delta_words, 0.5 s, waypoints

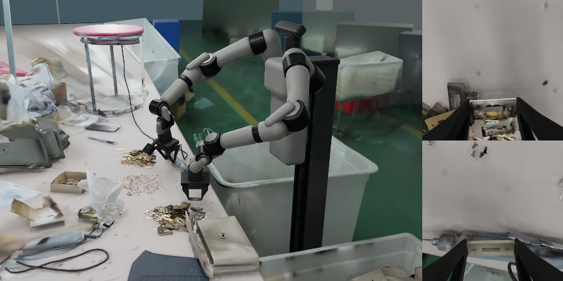R -176 773 1889, 15 98 15, -67 -1 74, 46. L -58 794 1577, -2 97 25, 100 2 3, 45. Camera 828, 0 34 94, 100 0 0

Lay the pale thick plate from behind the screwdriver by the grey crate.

R close 4 L left 14 up 1 away 36 ccw 17 tipright 1 close 4
